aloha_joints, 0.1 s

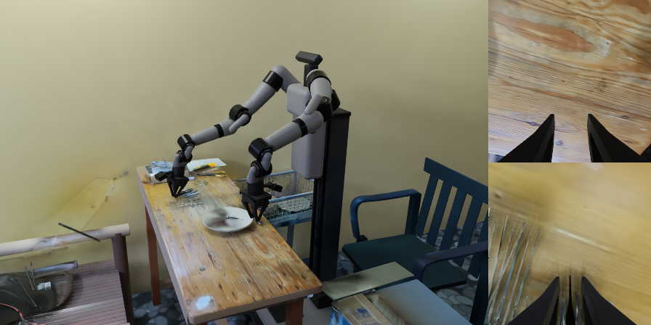R joints -40 -11 -2 -37 -21 62 -27, 585 -124 14, 20 8 -98, 35 -94 -1, 19. L joints -61 57 -61 -59 -72 -68 -20, 411 437 142, 1 2 -100, -31 95 1, 28. Camera 907 1705 839, -32 -88 -34, -94 34 0
[-1.059, 1.003, -1.058, -1.036, -1.259, -1.195, -0.353, 0.31, -0.702, -0.190, -0.026, -0.648, -0.360, 1.082, -0.464, 0.21]

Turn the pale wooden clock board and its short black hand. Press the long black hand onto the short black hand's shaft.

[-1.059, 1.003, -1.058, -1.036, -1.259, -1.195, -0.353, 0.32, -0.688, -0.206, 0.009, -0.656, -0.413, 1.072, -0.478, 0.22]
